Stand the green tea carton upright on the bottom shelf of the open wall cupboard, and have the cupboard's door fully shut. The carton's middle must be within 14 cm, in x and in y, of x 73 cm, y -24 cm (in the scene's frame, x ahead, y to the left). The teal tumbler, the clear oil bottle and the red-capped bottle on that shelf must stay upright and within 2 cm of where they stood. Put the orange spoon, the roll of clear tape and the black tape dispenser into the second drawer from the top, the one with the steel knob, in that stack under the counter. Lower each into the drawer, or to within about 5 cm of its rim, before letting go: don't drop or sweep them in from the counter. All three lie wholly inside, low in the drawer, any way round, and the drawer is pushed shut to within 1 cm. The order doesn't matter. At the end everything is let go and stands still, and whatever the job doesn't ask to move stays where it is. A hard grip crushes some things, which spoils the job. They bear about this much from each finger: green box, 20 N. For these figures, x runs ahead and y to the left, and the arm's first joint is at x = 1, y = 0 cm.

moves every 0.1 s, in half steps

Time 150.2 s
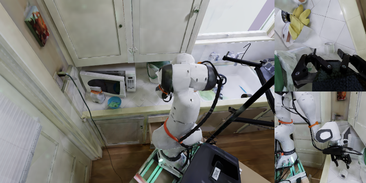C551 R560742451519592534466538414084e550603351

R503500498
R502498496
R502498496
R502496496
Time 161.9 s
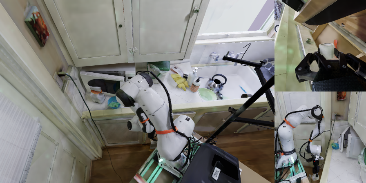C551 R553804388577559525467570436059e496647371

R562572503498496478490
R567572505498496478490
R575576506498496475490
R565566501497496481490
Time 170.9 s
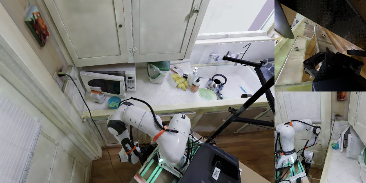C551 R545829351590529533489588453000e477692352

R500530514506488501500
R499526513504488500500e493526471
R497522514503488501500e493522474
R496518512503490501500
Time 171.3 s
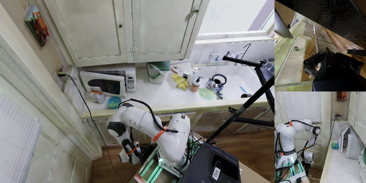C551 R545831352589529534490588454000e477693351

R495516510503490501500
R495514508502492499500
R495514508502492499500
R497512507502492499500
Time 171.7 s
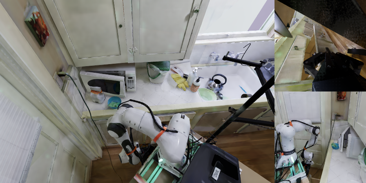C551 R545831352589529536490588454000e477694350

R499508506502494499500
R500504504
R500500504
R499498503
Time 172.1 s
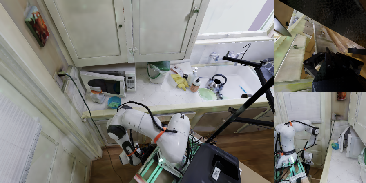C551 R545833353588528538491588454000e476696348

R499496503
R498494501
R500494500
R500494500
R500494500
R500496500
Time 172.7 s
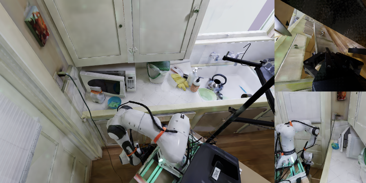C551 R545833353588528539492589454000e476696348

R499496498
hold
R496498517500498504500
R494498535501494509500
R493498559504488514500
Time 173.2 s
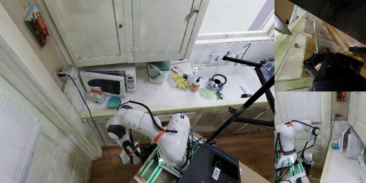C551 R544833355587529541492589455000e476695349

R494498575505486518500
R492498598506480525500
R489496612506478527500
R488494593505482523500
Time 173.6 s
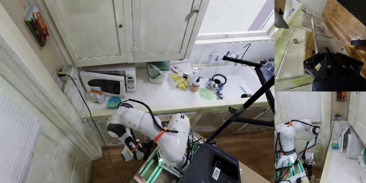C551 R544834365581534547487590457000e476693350

R487492591505482523500
R486490590508480523500
R487490572506482520500
R486490578507480522500
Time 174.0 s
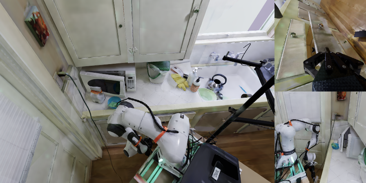C551 R543834379572541556481590460000e476690350

R484490586508478523500
R485490574506482520500
R482488580506482520500
R483488577505484518500
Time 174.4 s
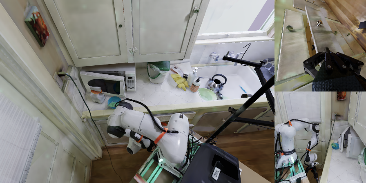C551 R542834389564544563476589462000e475689349

R483488570504484517500
R483488563502490511500
R485490555500494507500
R487492546
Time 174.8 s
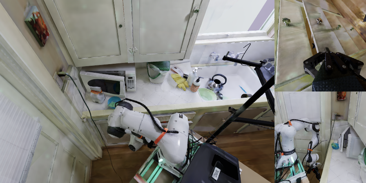C551 R541833398558546567473589463000e475689349

R488496536
R488496534
R489498531
R488498529
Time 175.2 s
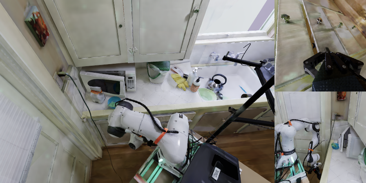C551 R540833402557546568472589464000e476689349

R490500528
R490500528
R490500528494498502500
R491502527493498500500e509492521
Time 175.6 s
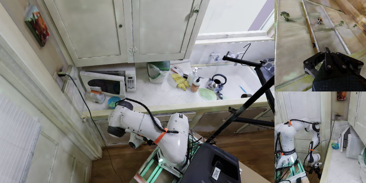C551 R539832404557545569472589464000e476688350

R491502523493498500500e509492521
R493502519493500500500
R493502514
R493500512
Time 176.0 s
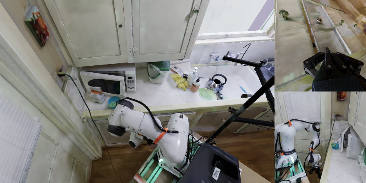C551 R539833405557546568472589464000e476688351

R493500512
R493500512
R493500512
R493500512
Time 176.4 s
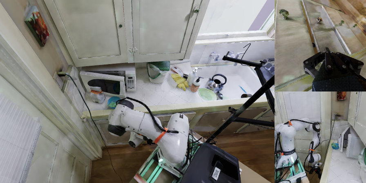C551 R539833405557546568472589463000e476688351

R493500512
R493500512
R493500512
R493500512
R493500512
R489486486
R484472460
R481460441
R486460440
R484436420499500498540
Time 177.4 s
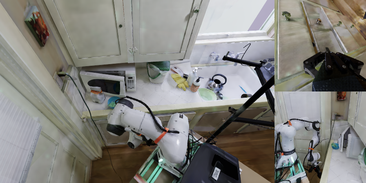C551 R536830401556548568472588461001e475684350

R482414405501500497540
R488424418502502499540
R494438439502502499540
R503456465502502499540
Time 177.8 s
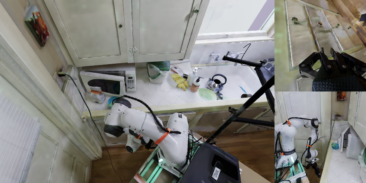C551 R533823392555549568472587460037e473676345

R512472478503504498540
R515480483503506498540
R514484484502506499537
R507486486502504499527
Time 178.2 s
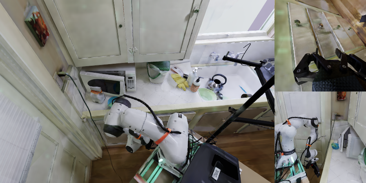C551 R535821391556548568472588461076e473674344

R502490489502502499517
R497494492500500500508
R495498496
hold
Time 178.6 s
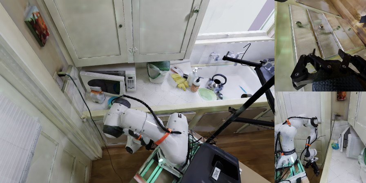C551 R534820390557547568472588462088e473673343

hold
hold
hold
hold
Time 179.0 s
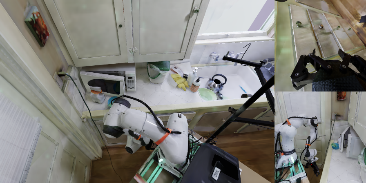C551 R534820389556547568472588462088e473673343

hold
hold
hold
hold
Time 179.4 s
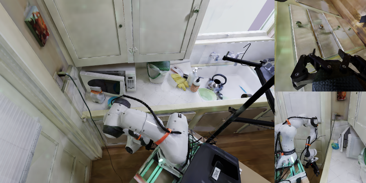C551 R534820389556547568472588462088e473673343

hold
hold
hold
hold
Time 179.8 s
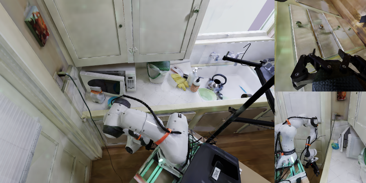C551 R534820389556547568472588462088e473673343

done
